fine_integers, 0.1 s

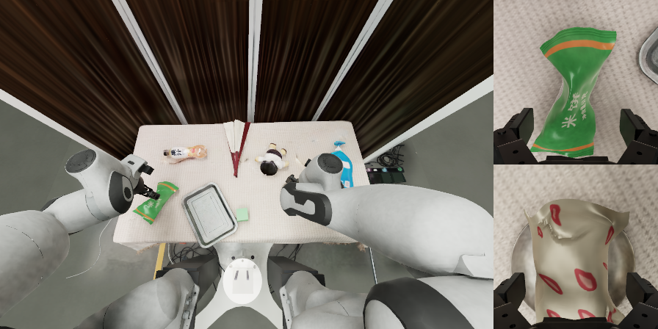R 387 -255 68, 1 -1 -100, -53 -85 1, 85. L 352 374 133, 1 0 -100, -41 -91 0, 74. Camera 182 -19 861, 38 0 -92, 2 -100 1
38737,-25504,6751,30083,-8691,161,8495,35224,37409,13341,30714,-6504,123,7409

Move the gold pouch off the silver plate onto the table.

39253,-25323,5155,30099,-8811,33,8498,35220,37420,13341,30714,-6499,106,7418
